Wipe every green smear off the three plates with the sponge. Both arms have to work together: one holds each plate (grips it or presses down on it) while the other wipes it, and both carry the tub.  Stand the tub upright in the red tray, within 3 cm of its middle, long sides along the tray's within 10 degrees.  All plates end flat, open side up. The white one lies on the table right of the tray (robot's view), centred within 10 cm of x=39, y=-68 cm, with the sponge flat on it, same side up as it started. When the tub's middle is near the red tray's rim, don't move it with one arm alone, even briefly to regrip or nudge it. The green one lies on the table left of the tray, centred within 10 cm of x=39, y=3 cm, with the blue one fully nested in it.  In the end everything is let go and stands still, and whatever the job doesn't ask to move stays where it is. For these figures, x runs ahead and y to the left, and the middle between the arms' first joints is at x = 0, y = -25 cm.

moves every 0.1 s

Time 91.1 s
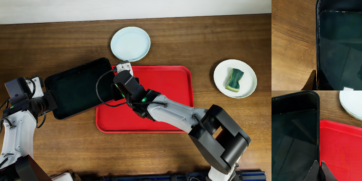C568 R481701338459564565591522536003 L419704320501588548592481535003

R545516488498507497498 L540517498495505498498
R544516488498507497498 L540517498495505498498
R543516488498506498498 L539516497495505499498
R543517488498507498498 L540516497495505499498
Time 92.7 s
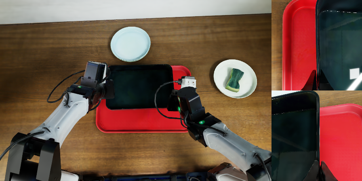C568 R536706328483565574597523501003 L471707333516588544598482501003

R514528493497501497498 L515529496494501500498
R507530495498500497498 L508531495495500500498
R505534494497500497498 L505535493494500500498
R505537491495500497498 L503539487491499500498
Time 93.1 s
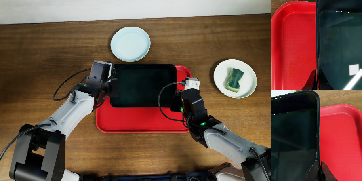C568 R539709330485562577597524499003 L474710336517587547598482497003

R504533489494499497498 L502536484490498500498
R503532488494499497498 L501535482490498500498
R502530489494498496498 L500534482491498499498
R502531489494498496498 L500535482491498499498
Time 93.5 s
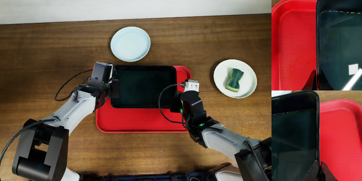C568 R539712330486562577597524499003 L475713337517587547598483497003

R502529489494498496498 L500534481491498499498
R502529489494498497498 L500533482491498499498
R502530489494498497498 L500533482491498499498
R502529488494498497498 L500532482491498499498
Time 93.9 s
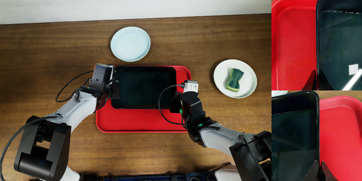C568 R539715330486562577597524499003 L475716337517587547598482497003

R502526487494498497498 L500529481490498499498
R502523487494498497498 L500526481491498499498
R502522488494498497498 L500525481491498499498
R502522488494498497498 L500526481491498499498
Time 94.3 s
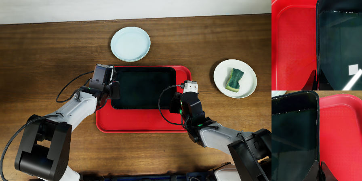C568 R539716330485563577597524499003 L474717336517587546598482498003

R502522488494498497498 L500525481491498499498
R502518489495499497498 L500521484492499499498
R502512492497499497498 L500513489494499499498
R502511493497500497498 L500513489495500500498
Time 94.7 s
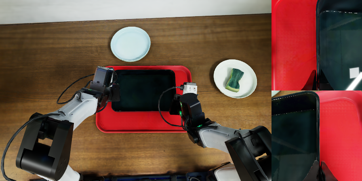C568 R539718329485564576597523500003 L474720335516588544598482500003

R502511493497500497498 L501512490495500500498
R502511493497500498498 L500510491496501500498
R502510493497500498498 L500508493496502501498
R502510493496501498498 L500506494497502501498
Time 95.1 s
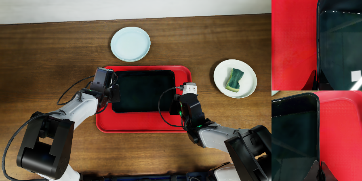C568 R539718329485564576598522501003 L474721334517589542598480502003

R502510493496501499498 L500505495498502501498
R502509493496501499498 L500504495498503502498
R502509493496501499498 L500503496499503502498
R501509493497501499498 L500503496499503502498
R502509493497501499498 L500502497499503502498
R502509493496501499498 L500502497499502502498
R502509493496501499498 L500501498
R501509494497501500498
R501508494497501500498
R502509494496501499498
R502509494496501499498
R501508494497501500498
R501508494497501500498
R501505497498500500498
R500502500500500500498
R500502500500500500540 L500501499500501501540
